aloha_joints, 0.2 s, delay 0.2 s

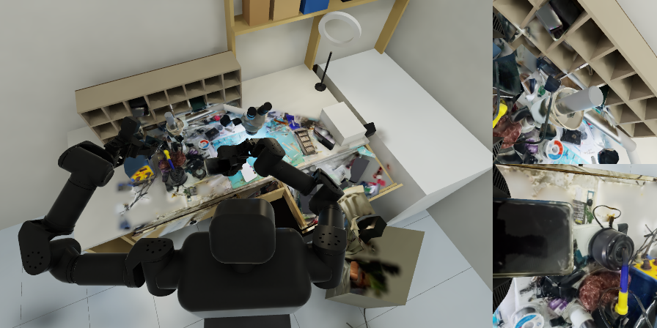R joints -58 -21 57 -102 6 43 70, 478 91 123, 7 62 -78, 93 24 28, 80. L joints -56 86 -28 -119 77 64 -4, 521 379 293, 76 -18 -63, -44 -85 -30, 94. Camera -126 -7 1145, 51 -1 -86, -4 -100 -1
[-0.980, 1.498, -0.488, -2.076, 1.350, 1.115, -0.063, 1.00, -1.006, -0.359, 0.995, -1.783, 0.113, 0.758, 1.229, 0.84]

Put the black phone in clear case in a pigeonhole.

[-0.937, 1.962, -0.693, -2.388, 1.140, 0.603, -0.439, 1.00, -1.071, -0.157, 1.038, -1.753, 0.138, 0.759, 1.178, 0.68]
